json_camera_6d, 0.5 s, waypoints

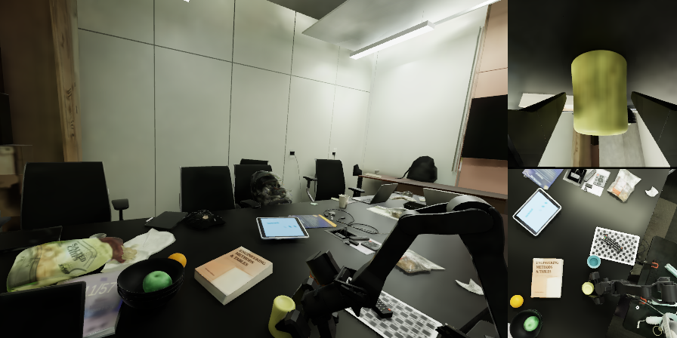R 88 407 573, -68 58 44, -49 9 -87, 86. Camera 518, 6 -99 -13
{"arm": {"position": [0.088, 0.407, 0.573], "rotation": [0.544, 0.809, -0.223, -0.487, 0.087, -0.869], "gripper": 0.086}}

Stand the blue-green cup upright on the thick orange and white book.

{"arm": {"position": [0.096, 0.384, 0.567], "rotation": [0.541, 0.811, -0.224, -0.487, 0.085, -0.869], "gripper": 0.086}}
